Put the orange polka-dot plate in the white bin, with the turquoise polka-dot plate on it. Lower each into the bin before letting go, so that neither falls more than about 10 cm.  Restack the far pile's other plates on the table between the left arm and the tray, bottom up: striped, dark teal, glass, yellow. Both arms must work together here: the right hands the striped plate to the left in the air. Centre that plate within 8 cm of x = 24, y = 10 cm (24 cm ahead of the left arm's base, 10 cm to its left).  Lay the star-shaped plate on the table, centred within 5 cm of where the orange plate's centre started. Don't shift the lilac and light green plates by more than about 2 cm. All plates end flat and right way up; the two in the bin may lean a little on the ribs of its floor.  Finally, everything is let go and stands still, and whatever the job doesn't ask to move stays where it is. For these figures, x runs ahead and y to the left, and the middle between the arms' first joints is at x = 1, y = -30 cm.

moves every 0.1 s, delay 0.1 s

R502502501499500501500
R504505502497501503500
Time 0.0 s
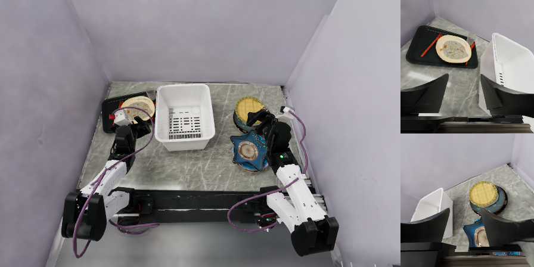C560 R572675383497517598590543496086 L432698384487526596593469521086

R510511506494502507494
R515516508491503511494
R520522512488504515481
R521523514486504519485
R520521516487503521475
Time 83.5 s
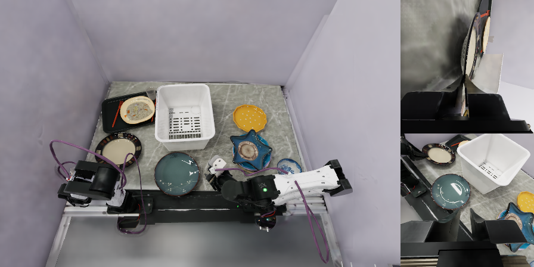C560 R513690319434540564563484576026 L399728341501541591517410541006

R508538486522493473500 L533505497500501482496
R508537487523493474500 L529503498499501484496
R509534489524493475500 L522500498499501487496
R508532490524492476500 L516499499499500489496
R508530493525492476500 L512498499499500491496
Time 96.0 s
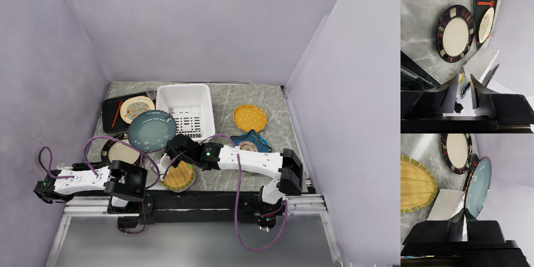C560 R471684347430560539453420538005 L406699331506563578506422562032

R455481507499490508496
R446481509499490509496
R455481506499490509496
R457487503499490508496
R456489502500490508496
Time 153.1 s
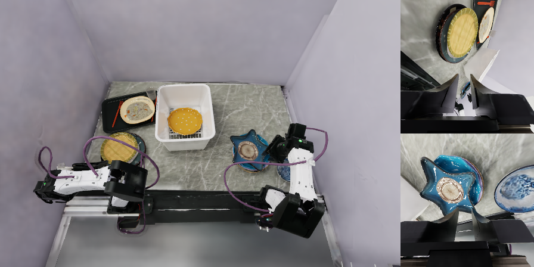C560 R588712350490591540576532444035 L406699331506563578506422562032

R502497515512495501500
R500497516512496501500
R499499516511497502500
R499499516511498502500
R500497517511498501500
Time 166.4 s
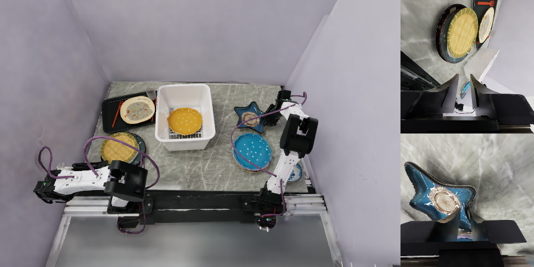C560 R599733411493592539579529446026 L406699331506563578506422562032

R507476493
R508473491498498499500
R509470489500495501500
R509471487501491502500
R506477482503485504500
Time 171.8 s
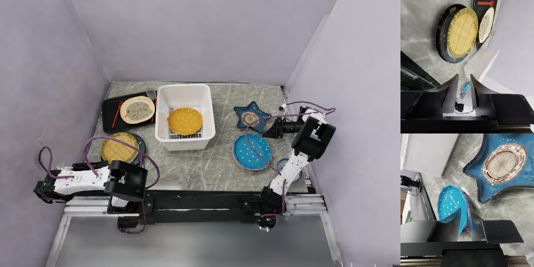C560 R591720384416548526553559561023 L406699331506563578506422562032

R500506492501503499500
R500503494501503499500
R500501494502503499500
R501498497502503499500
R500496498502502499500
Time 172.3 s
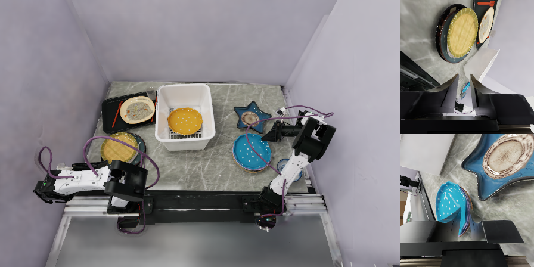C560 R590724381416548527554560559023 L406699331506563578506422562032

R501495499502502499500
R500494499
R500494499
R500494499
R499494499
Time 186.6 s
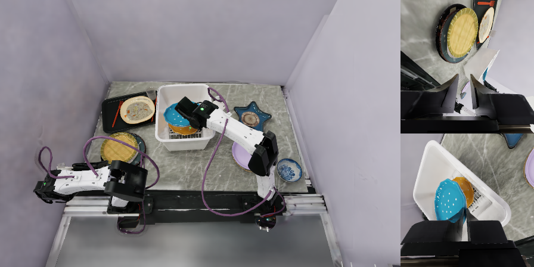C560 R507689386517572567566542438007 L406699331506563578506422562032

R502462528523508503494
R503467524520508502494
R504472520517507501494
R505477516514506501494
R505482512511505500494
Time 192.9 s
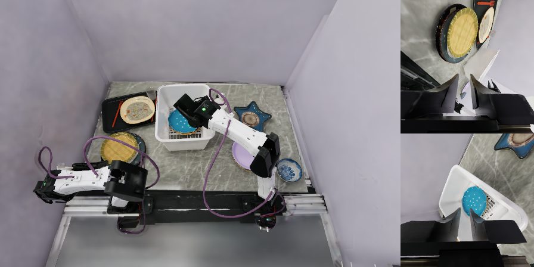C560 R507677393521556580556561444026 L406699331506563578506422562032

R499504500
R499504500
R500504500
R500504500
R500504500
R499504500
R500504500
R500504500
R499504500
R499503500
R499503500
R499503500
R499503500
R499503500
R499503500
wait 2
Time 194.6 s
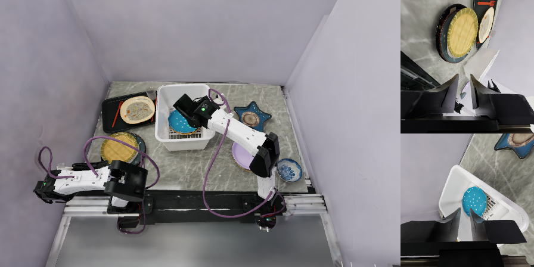C560 R507678393521556580556561444026 L406699331506563578506422562032

hold
hold
hold
hold
hold
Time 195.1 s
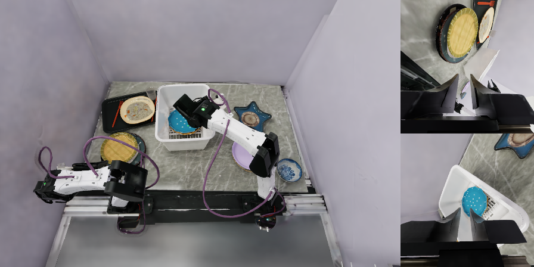C560 R507678393521556580556560443026 L406699331506563578506422562032

done
